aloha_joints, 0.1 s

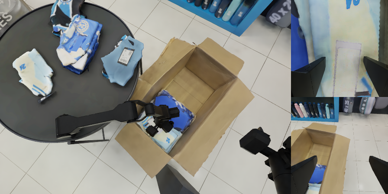R joints 1 69 73 -45 0 -2, 347 -308 286, 76 0 -65, 2 -100 3, 86. L joints -46 174 106 -26 19 55, 250 -28 -281, -27 -18 -94, -95 20 24, 61. Camera 147 0 753, 21 14 -97, 55 -84 0
[-0.800, 3.036, 1.854, -0.453, 0.329, 0.953, 0.71, 0.009, 1.203, 1.271, -0.779, 0.005, -0.026, 1.00]

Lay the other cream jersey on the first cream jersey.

[-0.801, 3.052, 1.868, -0.450, 0.327, 0.955, 0.72, 0.009, 1.203, 1.271, -0.779, 0.005, -0.026, 1.00]
